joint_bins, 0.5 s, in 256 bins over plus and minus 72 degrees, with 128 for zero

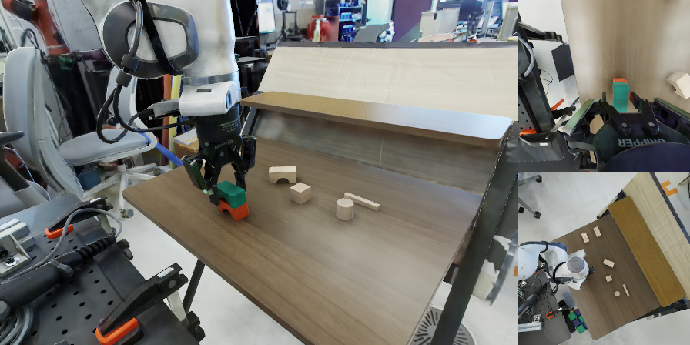R joints 20 31 -17 -128 21 158 75, 530 5 49, 0 0 -100, 100 2 0, 58. Camera 282 -396 323, 56 69 -45, 75 -66 -8

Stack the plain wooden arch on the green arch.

124 129 129 144 119 114 109 255
